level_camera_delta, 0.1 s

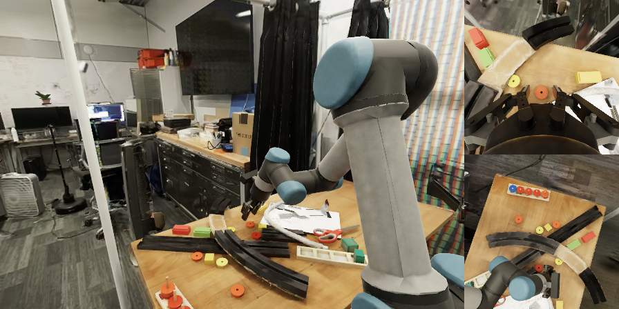R 58 462 838, -32 90 30, 68 0 73, 52. Camera 516, -1 25 97, 100 3 0

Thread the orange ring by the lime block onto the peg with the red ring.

R499510502500500500499
